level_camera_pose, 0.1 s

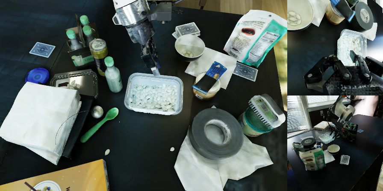R 43 504 359, 37 81 -45, -11 -44 -89, 44. Camera 594, 0 89 46, 100 0 0
R511626340537581455489456411044

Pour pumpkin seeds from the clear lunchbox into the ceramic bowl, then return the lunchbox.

R510635336537581455489456411044
